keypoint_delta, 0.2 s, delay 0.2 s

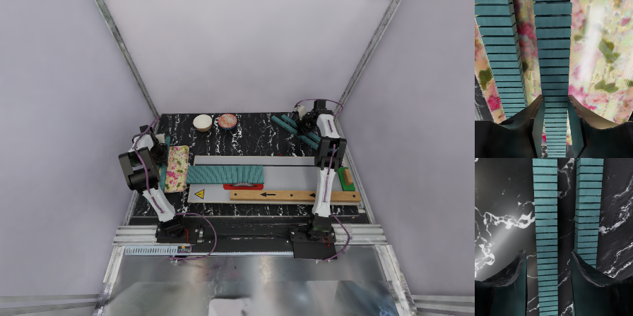R 361 928 791, -34 81 48, 71 -11 69, 47. L -415 921 568, 0 97 26, 100 -2 10, 26. Camera 979, -2 84 54, 100 2 0

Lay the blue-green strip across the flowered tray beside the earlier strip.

R500501500497501495503500502 L495497500479499503508497507
